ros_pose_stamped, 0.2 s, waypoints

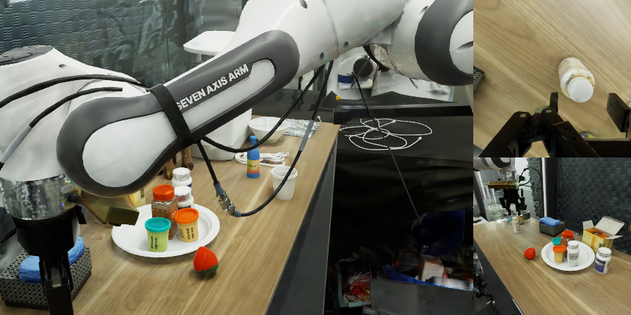R 633 282 114, 0 0 -100, -59 81 0, 51. Camera 286 742 569, 22 -89 -40, -97 -24 0
pose: {position: {x: 0.6329, y: 0.2819, z: 0.1137}, orientation: {x: 0.308, y: -0.951, z: 0.001, w: 0.002}}
gripper: {position: 0.0510}

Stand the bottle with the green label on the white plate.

pose: {position: {x: 0.6279, y: 0.2783, z: 0.0979}, orientation: {x: 0.308, y: -0.951, z: 0.002, w: 0.003}}
gripper: {position: 0.0497}
